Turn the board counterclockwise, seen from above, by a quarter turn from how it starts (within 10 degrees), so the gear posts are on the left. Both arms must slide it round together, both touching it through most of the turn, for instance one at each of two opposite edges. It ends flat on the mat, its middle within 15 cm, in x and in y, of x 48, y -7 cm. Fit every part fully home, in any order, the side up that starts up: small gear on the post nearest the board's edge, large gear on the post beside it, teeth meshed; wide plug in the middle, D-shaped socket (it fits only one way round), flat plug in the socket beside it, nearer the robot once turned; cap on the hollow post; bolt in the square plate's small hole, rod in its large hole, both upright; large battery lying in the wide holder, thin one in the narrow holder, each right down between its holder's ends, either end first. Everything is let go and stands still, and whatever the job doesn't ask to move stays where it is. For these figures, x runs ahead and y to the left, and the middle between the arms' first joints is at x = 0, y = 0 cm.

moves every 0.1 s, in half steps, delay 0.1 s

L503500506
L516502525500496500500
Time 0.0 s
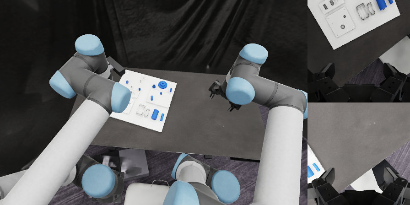C558 R581667350499600498572500431085 L456664356502600502570500429085

L535506553500492500500
L556514582498488499500
L574524608497484501500
L589538625497482501500
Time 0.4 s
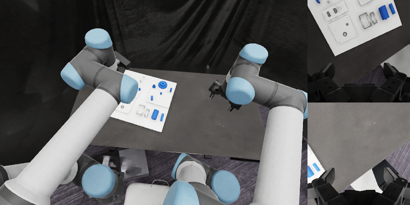C558 R581667350499600498572500431085 L465666369503600502575499434085

L605556638499478502500
L614576646499478502500
L622598648497476501500
L624616644497476501500
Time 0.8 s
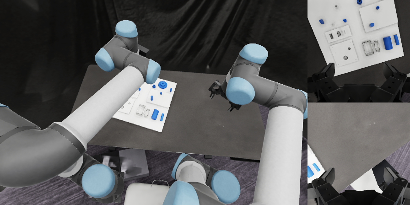C558 R581667350499600498572500431085 L485678396502600501584500445085

L626634634497476501500
L623648621499476502500
L614654605499478502500
L601654586499478502500
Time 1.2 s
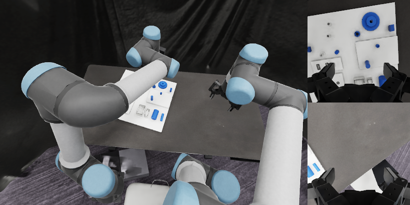C558 R581667350499600498572500431085 L508704419501600501591499459085

L586644569497482501500
L568626550497484501500
L550598534499490502500
L532562517499494502500
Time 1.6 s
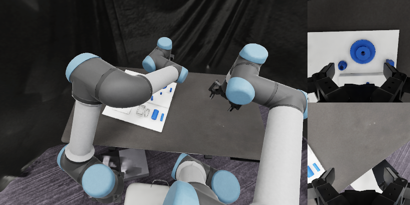C558 R581667350499600498572500431085 L521727430501600500595499469085

L515528506
L504508500
L499504497
L499504497
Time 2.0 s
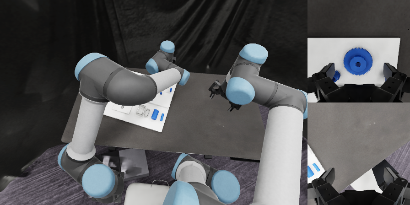C558 R581667350499600498572500431085 L523730431500600500595500469085

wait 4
L496506495499500502461
L491510495499500502461
L495518497499500502464
L497522501500500500478
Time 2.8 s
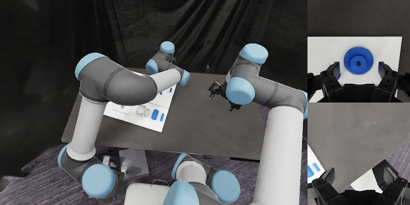C558 R581667350499600498572500431085 L522732431500600500595500469054

L499518502500500500492
L499508502
L500504500
hold
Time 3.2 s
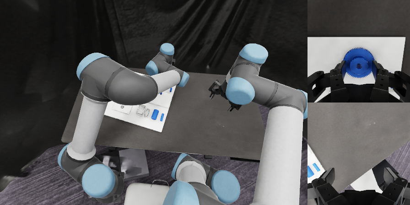C558 R581667350499600498572500431085 L522734431499600499595500469046

L499502502
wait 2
L500500500
L500500500501500498460
L500500500500500500460
L500500500500500500460
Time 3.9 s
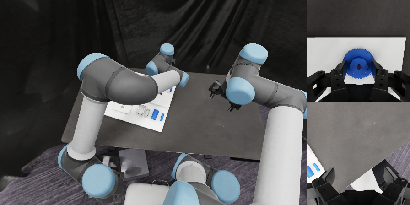C558 R581667350499600498572500431085 L522735431500600500595500469031

L500498500500500500469
L501492503501500498469
L503488504503500499469
L503470504
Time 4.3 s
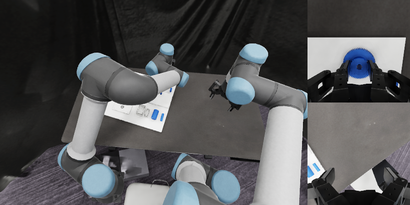C558 R581667350499600498572500431085 L522734431500600500595500469031

L504456502
L502446501
L502446501
L502462501
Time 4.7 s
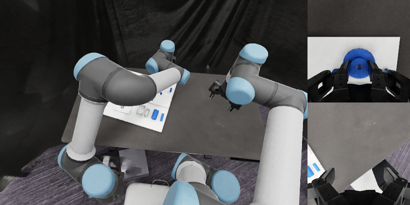C558 R581667350499600498572500431085 L522727431500600500595500469031

L502480501
L501492503
L501494503
L502496501
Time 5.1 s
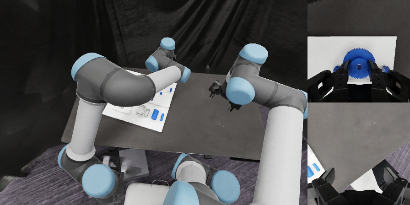C558 R581667350499600498572500431085 L523725431500600500595500469031

hold
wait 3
L452504513
L347512531
L253520537
